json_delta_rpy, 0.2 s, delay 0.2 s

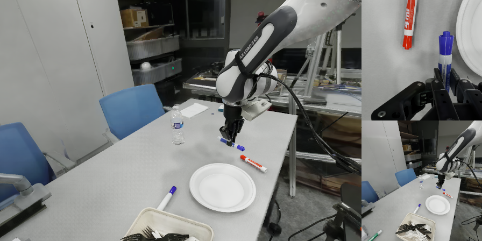R 566 -225 105, 3 2 -100, 23 97 2, 17. Camera 358 397 527, 52 -73 -44, -83 -55 -8

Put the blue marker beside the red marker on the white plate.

{"arm": {"position": {"x": 3.1, "y": 45.3, "z": -10.0}, "rotation": {"roll": -0.1, "pitch": 0.0, "yaw": -2.1}, "grip": 0.01}}
